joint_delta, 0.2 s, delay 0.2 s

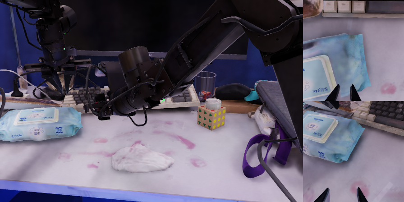R joints 53 119 76 14 -4 7, 332 172 98, 44 75 -50, 80 -57 -16, 29. L joints 3 104 89 -60 -2 -18, 399 310 117, 22 1 -98, 31 -95 6, 10. Camera -305 -116 400, 90 23 -37, 25 -97 0

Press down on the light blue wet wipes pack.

R509699786456454526494 L608532543409497507490
